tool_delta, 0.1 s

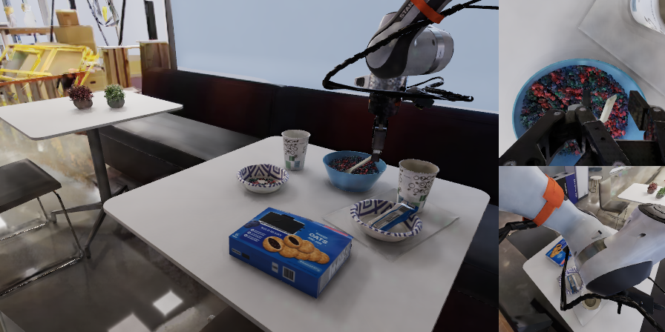R 341 327 818, 1 100 0, -36 0 -93, 43. Camera 436, 0 40 91, 100 0 0

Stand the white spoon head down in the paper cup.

R501502499500500500501
